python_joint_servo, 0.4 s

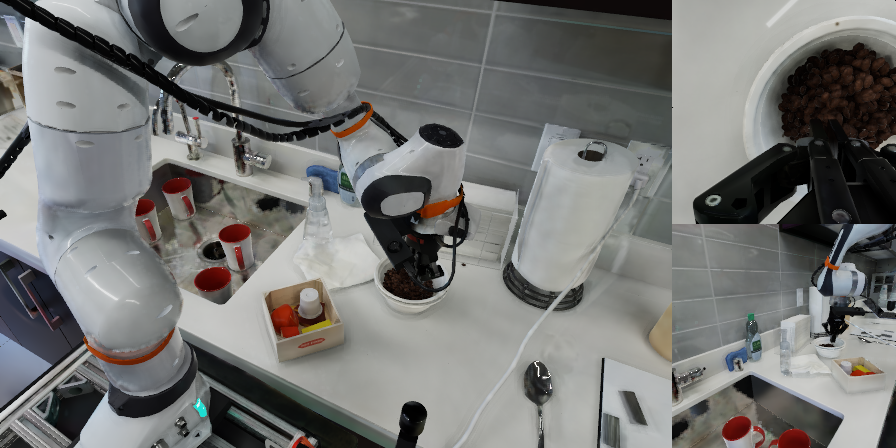R joints -17 14 -15 -138 16 154 -7, 438 -267 76, 8 2 -100, 64 77 7, 8. Camera -196 -444 733, 67 39 -63, 50 -86 0
arm.servo_j([-0.290, 0.243, -0.257, -2.401, 0.284, 2.684, -0.117])
arm.gripper.move(0.008)

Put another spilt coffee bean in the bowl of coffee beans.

arm.servo_j([-0.288, 0.248, -0.259, -2.394, 0.284, 2.683, -0.116])
arm.gripper.move(0.000)
